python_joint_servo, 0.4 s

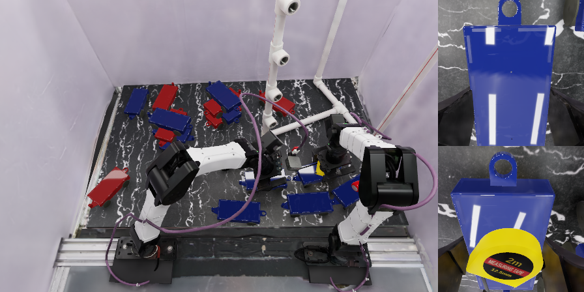R joints 0 98 59 -48 10 73, 288 -302 35, 5 -17 -98, -96 -29 0, 71. L joints -55 119 86 -28 15 25, 246 -103 44, 4 -53 -84, -100 -9 1, 71. Camera -175 15 939, 53 6 -84, 4 -100 -5
right.servo_j([-0.008, 1.705, 1.023, -0.838, 0.167, 1.274])
right.gripper.move(0.071)
left.servo_j([-0.967, 2.084, 1.495, -0.482, 0.267, 0.441])
left.gripper.move(0.071)

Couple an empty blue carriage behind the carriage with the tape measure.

right.servo_j([0.035, 1.705, 1.025, -0.857, 0.175, 1.347])
right.gripper.move(0.057)
left.servo_j([-0.972, 2.073, 1.493, -0.417, 0.255, 0.430])
left.gripper.move(0.058)
